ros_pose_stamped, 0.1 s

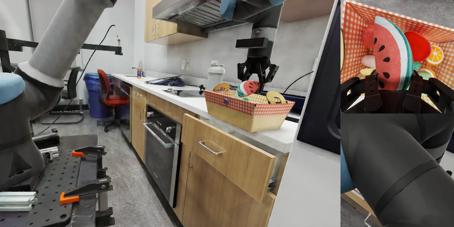R 723 -17 128, -1 1 -100, -25 97 1, 45. Camera 217 -464 175, 38 89 -26, 92 -38 7
pose: {position: {x: 0.7234, y: -0.0174, z: 0.1275}, orientation: {x: 0.126, y: -0.992, z: -0.004, w: 0.005}}
gripper: {position: 0.0454}

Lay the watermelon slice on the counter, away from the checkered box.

pose: {position: {x: 0.7212, y: 0.0364, z: 0.1808}, orientation: {x: 0.126, y: -0.992, z: -0.002, w: 0.000}}
gripper: {position: 0.0053}
